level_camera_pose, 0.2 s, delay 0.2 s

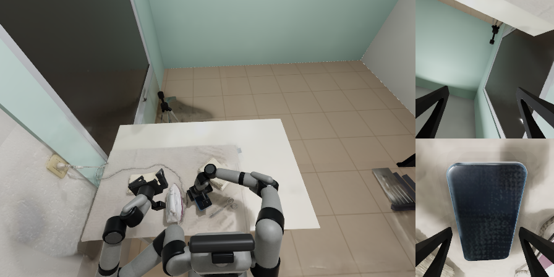R -75 1104 442, 0 100 1, -88 1 -47, 89. L -249 705 369, -5 37 93, -93 31 -18, 89. Camera 1129, -2 79 62, 100 3 0
R481776361500600501412501453089 L438676342495537593407531482089

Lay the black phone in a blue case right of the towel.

R481780360500600499412499453089
